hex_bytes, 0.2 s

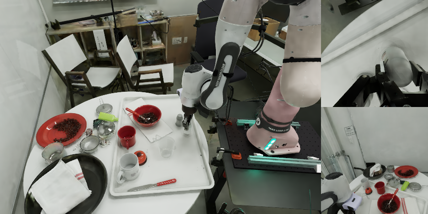R 142 705 641, 2 100 -1, -41 0 -91, 38. Camera 778, 0 67 75, 100 0 0

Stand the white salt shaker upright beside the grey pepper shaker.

7FD7FD848800800800FF3
